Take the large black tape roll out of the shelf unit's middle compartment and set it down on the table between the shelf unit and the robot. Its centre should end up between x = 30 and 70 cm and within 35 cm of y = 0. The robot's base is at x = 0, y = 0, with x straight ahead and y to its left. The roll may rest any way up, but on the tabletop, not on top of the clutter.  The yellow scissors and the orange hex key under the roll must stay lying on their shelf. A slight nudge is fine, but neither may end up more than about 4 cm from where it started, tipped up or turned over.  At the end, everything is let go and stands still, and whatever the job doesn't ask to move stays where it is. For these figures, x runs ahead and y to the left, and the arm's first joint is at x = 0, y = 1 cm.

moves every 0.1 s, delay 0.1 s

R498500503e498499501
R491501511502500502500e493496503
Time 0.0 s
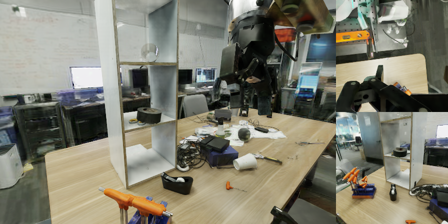C515 R533525323493592461417473451088e624457267

R480502524505500504500e485491508
R467503540508500507500e475486514
R455504556511499509500e464480521
R445505571513498510500e453476529
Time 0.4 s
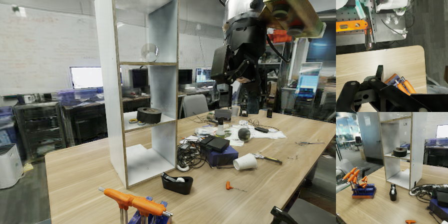C515 R529526327489593465418472450088e623457268

R437505584515498511500e444473538
R430507595516497512500e438474547
R427509603517496513500e435476555
R425510609518495514500e434480563
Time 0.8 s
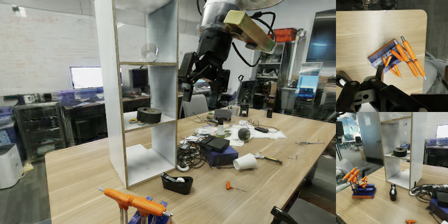C515 R511528352477596484422472444088e610450277

R427512614519495514500e436486569
R430513616520496514500e440492574
R434514616520496514500e445499577
R441514614521497514500e451505578
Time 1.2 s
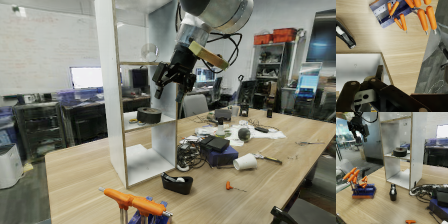C515 R492531384464593505428475436088e594446293

R448513611520498514500e457511578
R457513605520499513500e463516575
R466512598519500512500e469520570
R474511590518501511500e476522565
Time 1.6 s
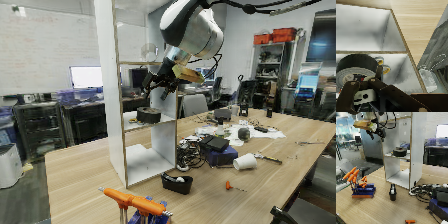C515 R479536415452584524431481430088e582448313

R480508579516502510500e482522558
R486505567513502508500e487521550
R489503553511502507500e491518540
R491500538508501505500e494514528
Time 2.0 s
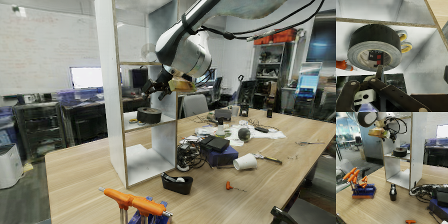C515 R476540435447577537430486430088e577453327

R492497524505500504500e496509518
R493495514503500503500
R494494509502499502500
R496494507502499502500
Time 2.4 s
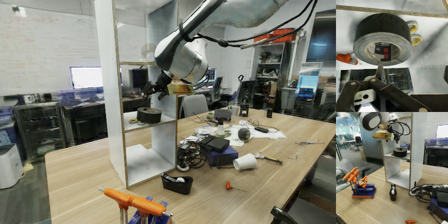C515 R475541442446573542429487430088e575456333

R496496507
R497497506
R498498506
R498499505
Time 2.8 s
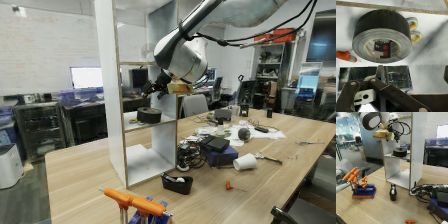C515 R474540443445572542430487430088e575456333

R499500503
hold
hold
hold
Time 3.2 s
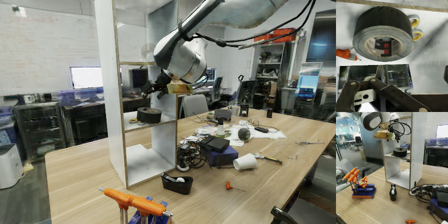C515 R473540444444571542430487429088e575456334

hold
hold
R497509502501498500481
R493518505502496500481
R488529509502494500484
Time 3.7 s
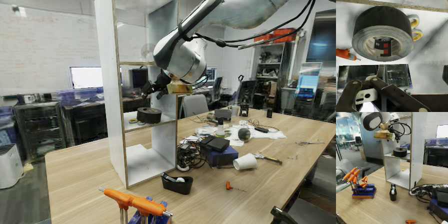C515 R473540444444571542431488429081e575457335

R485535513503492500493
R480535518502494500500
R476533520501496500500
R474530519
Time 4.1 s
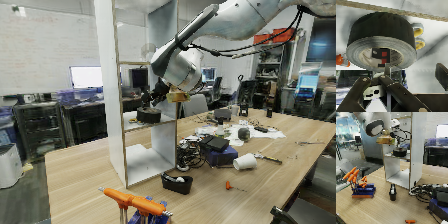C515 R470550447441571540435489424069e574462342

R473528517
R477525513
R482522511
R487517508
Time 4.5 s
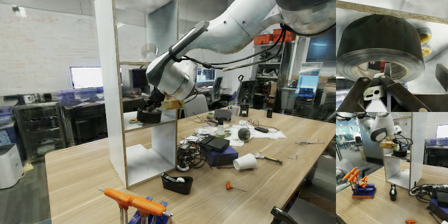C515 R465557450440570539436488424069e570468349

R490512507
R493506505
R495503503
R496501502502499499484
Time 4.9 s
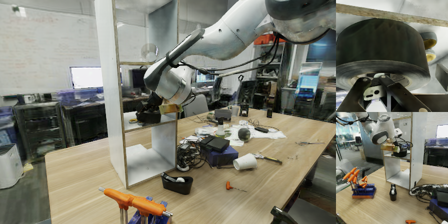C515 R462562452440570539436487424069e568472352

R497500501502499498484
R497501500502499498460
R497501500502499498460
R498501499501500499460
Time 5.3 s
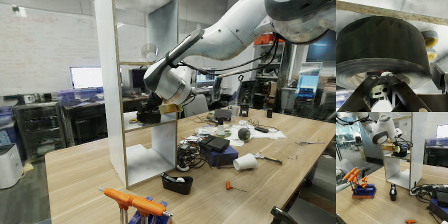C515 R462561453440570539437489423050e568472352

R499501500501500499460
R499501499500501500462
R500501499499501500466
R500497499499501500466
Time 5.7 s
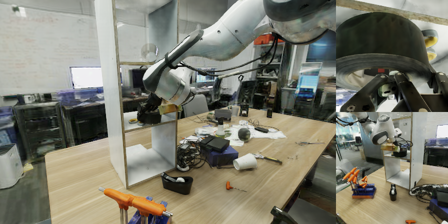C515 R461561453440570540437490423034e567472352

R501493499499500500466
R504486497
R508479494
R514470491
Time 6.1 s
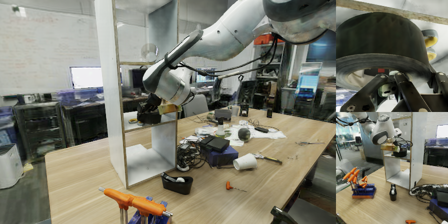C515 R461561453441570540437490423034e567472352

R519462487
R519467485
R516474484
R512483485
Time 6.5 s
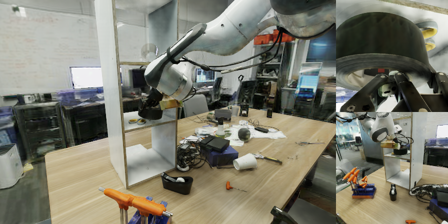C515 R463555453441569541437491423034e569469350

R509489486
R508491488
R508490489
R507489491
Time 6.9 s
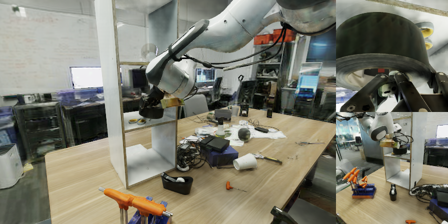C515 R464554451441570540437491423034e570467348

R505491494
R503495496
R501499498
R499502500
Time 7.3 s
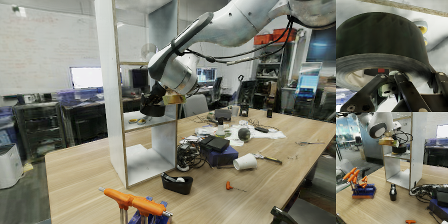C515 R466551449441570539437489423034e572464346

R499503502
R498502503
R498501504
R498501504
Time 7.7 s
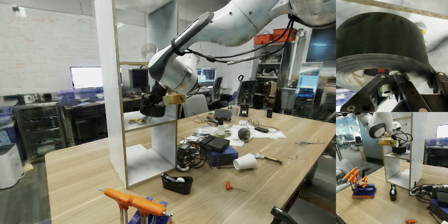C515 R466551449441571539437489423034e572464345

R504500495501499500490
R510498485501497500490
R519497473501494500490
R527495465502491499490
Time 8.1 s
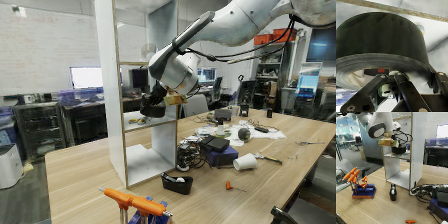C515 R467552447439570537439489422034e574463345

R531493463502490498490
R535495460503490498490
R536497458502489497490
R535499458502489497490
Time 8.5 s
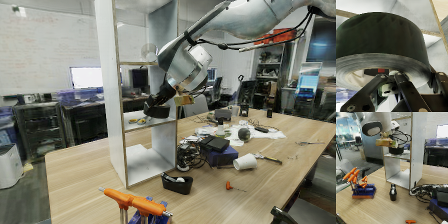C515 R474550437435569532448489416034e584459342

R537502459502488496490
R538503460502488496490
R536504463502488496490
R538506465502489496490
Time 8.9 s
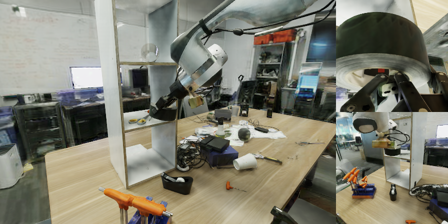C515 R483550425432569524459491409034e593454335

R539508466502489496490
R537510469502489496490
R539513471501489496490
R538515472501489496490
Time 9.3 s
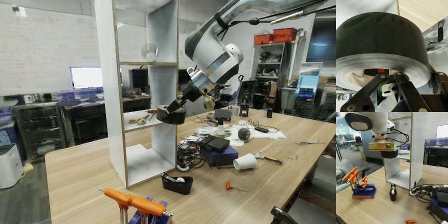C515 R492551416430570517469493405034e598450327

R536513475501489498490
R535513476501488499490
R534511476501488501490
R534511476501487502490
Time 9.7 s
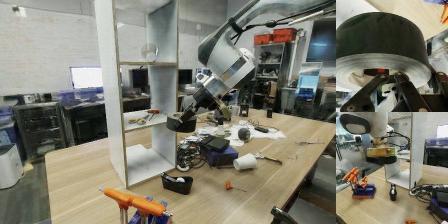C515 R505559408433574510480495402034e605449323

R525505481500490503490
R524508483500490504490
R525511484501490503490
R529517484501489502490
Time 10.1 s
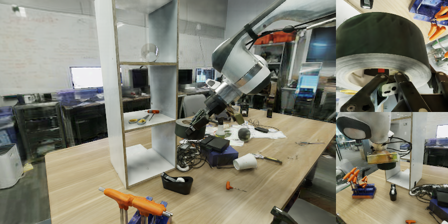C515 R515564402433574503490496401034e613451322

R524513488500491502490
R524516490500490502490
R524520491500489502490
R527525491501488502490
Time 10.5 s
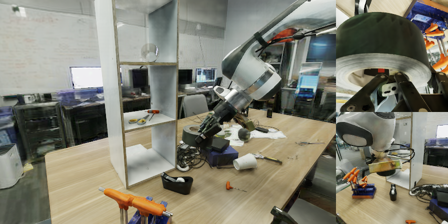C515 R524571398433575497500496400034e618452323

R520520493500491502490
R517523494500490502490
R516527495500488502490
R517530496500488501490
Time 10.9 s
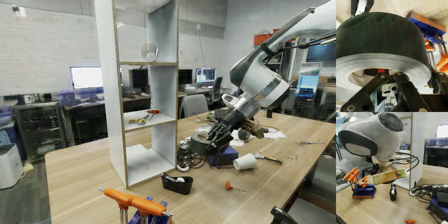C515 R533579396434575492509497400034e621454326

R517533499500487501490
R517534501500487501490
R515533503500487501490
R513536504499487502490
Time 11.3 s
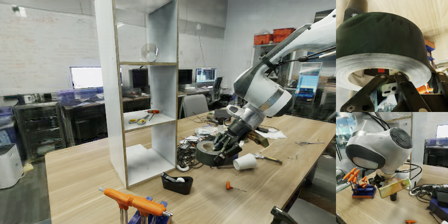C515 R540590394437576485521498402034e623458333

R512539504499486502490
R511539504499487502490
R509542504499487501490
R509544505499486501490
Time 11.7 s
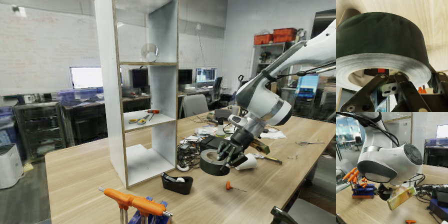C515 R547601395439576478533499406034e627464341

R508544505499487501490
R507546505499486501490
R506549504499486500490
R505548504498486500490
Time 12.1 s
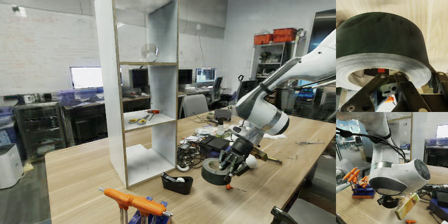C515 R551613396443577471545500410034e629473350

R504550503498486499490
R503552503498486499490
R503551503499487499490
R502550502499487499490
